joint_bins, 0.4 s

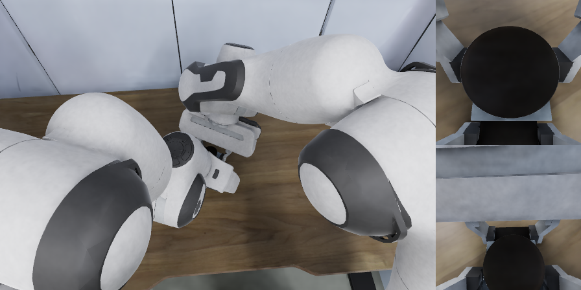R joints 32 23 -8 -118 32 116 -101, 440 30 46, -46 25 -85, 50 87 -1, 46. L joints -13 10 -13 -159 -4 187 54, 398 55 19, 28 -16 -95, -50 -86 0, 43. Camera 16 49 803, 51 -4 -86, -8 -100 0

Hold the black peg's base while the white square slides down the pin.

128 128 128 128 128 128 128 105 127 128 128 128 128 128 128 98
